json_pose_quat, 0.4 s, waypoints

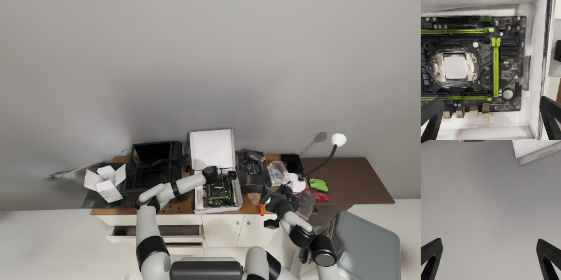R 283 -253 436, 93 2 -37, 10 94 31, 89. L 449 -38 156, -1 -18 -98, -100 -6 2, 89. Camera -73 -32 1127, 66 4 -75, 2 -100 -3
{"right": {"position": [0.283, -0.253, 0.436], "rotation": [0.554, 0.132, 0.816, 0.101], "gripper": 0.089}, "left": {"position": [0.449, -0.038, 0.156], "rotation": [0.070, 0.724, -0.684, 0.061], "gripper": 0.089}}

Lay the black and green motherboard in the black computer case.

{"left": {"position": [0.443, -0.028, 0.146], "rotation": [0.035, 0.730, -0.682, 0.031]}}
